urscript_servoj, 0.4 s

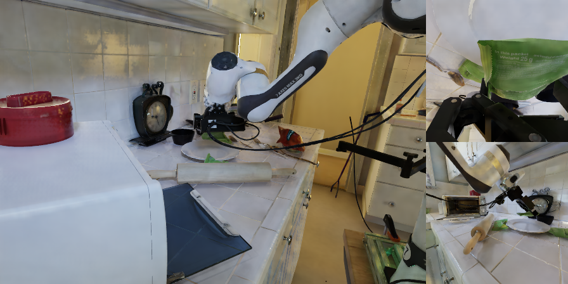R joints -17 13 0 -115 -58 145 88, 633 -275 83, 27 -60 -75, 88 48 -7, 76. Camera 322 640 352, 30 -90 -30, -94 -33 6
servoj([-0.3040, 0.2187, -0.0040, -2.0149, -1.0053, 2.5247, 1.5299])
rq_move(31)

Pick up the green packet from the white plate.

servoj([-0.3028, 0.2097, -0.0075, -2.0229, -1.0038, 2.5267, 1.5268])
rq_move(147)
